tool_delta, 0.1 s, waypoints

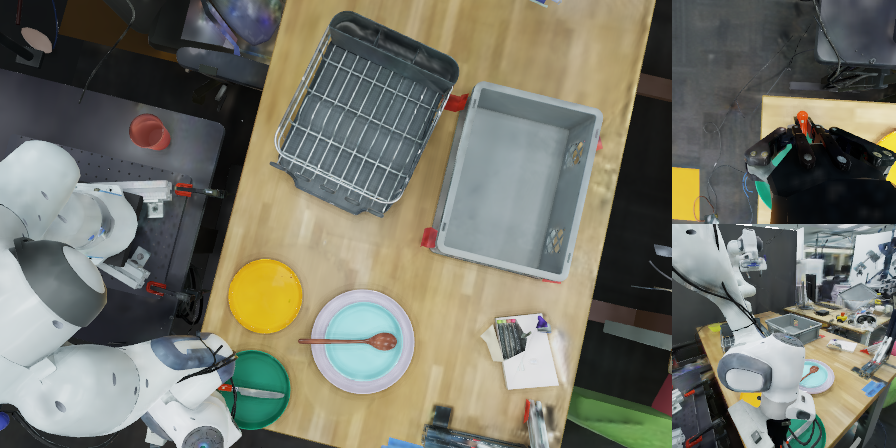R -305 1172 -301, -25 97 4, 18 0 98, 18. Camera 1207, 0 100 6, 100 0 0

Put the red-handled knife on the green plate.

R501501497500500500524
